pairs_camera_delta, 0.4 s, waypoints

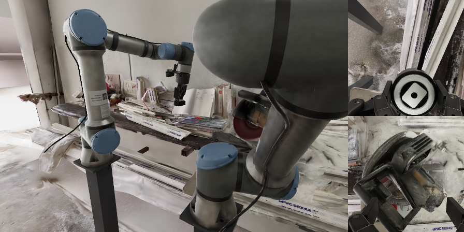R 388 -167 774, 27 71 65, 82 18 -54, 88. L 26 -78 1080, -16 92 35, 37 -28 89, 58. Camera 501, 0 -96 -29

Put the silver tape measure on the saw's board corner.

L: position x=+101 y=+172 z=-83 rotation rx=-0.2 ry=+0.6 rz=+0.4 grip=-40
